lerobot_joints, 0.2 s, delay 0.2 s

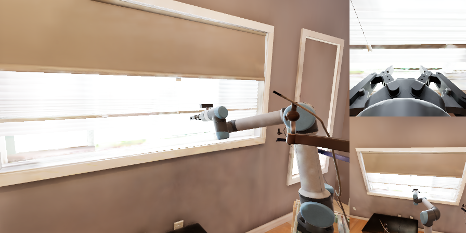R joints -182 -77 94 -181 -114 7, 719 3 515, 85 -45 -26, -46 -89 0, 79. Camera 71 1122 698, 59 -79 -13, -80 -60 1
{"j1.pos": -182.4, "j2.pos": -76.6, "j3.pos": 93.8, "j4.pos": -180.6, "j5.pos": -114.3, "j6.pos": 7.1, "grip.pos": 93}

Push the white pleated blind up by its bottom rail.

{"j1.pos": -180.5, "j2.pos": -80.5, "j3.pos": 98.9, "j4.pos": -181.2, "j5.pos": -115.6, "j6.pos": 7.9, "grip.pos": 100}
